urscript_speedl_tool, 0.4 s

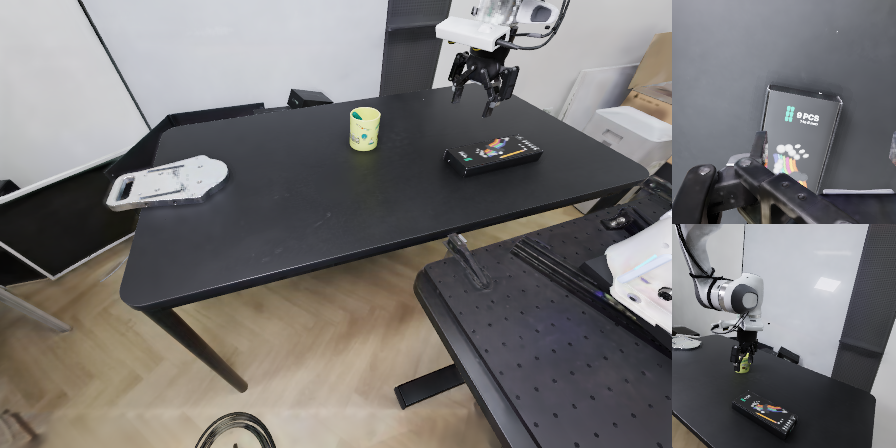R 308 296 631, 0 100 -4, -47 3 88, 88. Camera 457, -1 73 68, 100 2 0

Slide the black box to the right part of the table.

speedl(in_tool([0.009, -0.015, 0.055, -0.04, 0.00, 0.26]), a=5)
rq_move(0)
